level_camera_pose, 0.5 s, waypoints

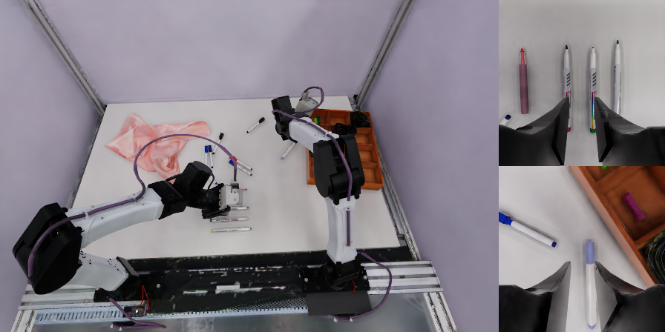R 173 797 659, 43 66 62, 78 8 -62, 26. L -78 780 335, 70 70 13, 6 13 -99, 26. Camera 864, 0 84 54, 100 0 0
R543699415543566562578508438026 L480695334570570513506513401026

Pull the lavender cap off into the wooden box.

R546708418539574554580501440026
